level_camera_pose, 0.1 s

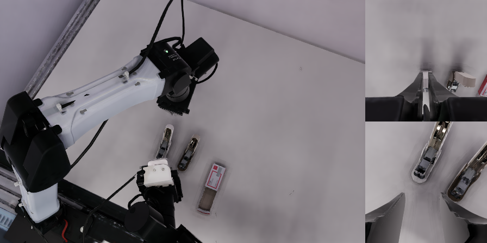R -49 707 92, -8 43 90, 99 -7 12, 45. L -14 663 251, 7 98 21, 94 1 -35, 3. Camera 759, 1 95 31, 100 -1 0
R488677273492543590599493512045 L496666313507598521594501465003

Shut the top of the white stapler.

R484676274516540590599498483046 L496666313507598521594501465002
